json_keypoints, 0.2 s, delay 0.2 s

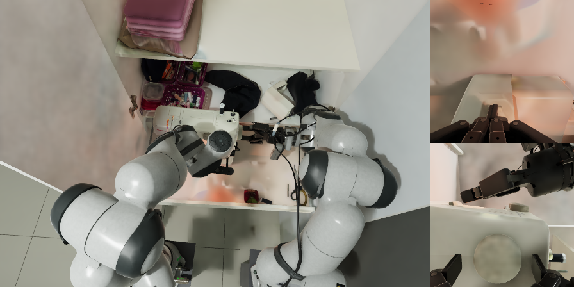R 521 -46 203, -1 100 0, 0 0 100, 90. L 439 38 144, 28 0 -96, 1 100 1, 0. Camera 7 35 1168, 42 2 -91, 9 -100 2
{"right": {"points": [522.3, -165.8, 203.0, 520.8, -46.0, 147.9, 521.1, -45.7, 257.5]}, "left": {"points": [405.0, 37.6, 259.5, 438.7, 48.3, 144.4, 438.5, 27.9, 144.2]}}

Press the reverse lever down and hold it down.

{"right": {"points": [520.0, -164.6, 202.9, 519.8, -44.4, 148.6, 520.4, -44.9, 258.2]}, "left": {"points": [405.1, 37.6, 259.6, 438.9, 48.3, 144.5, 438.6, 28.0, 144.3]}}
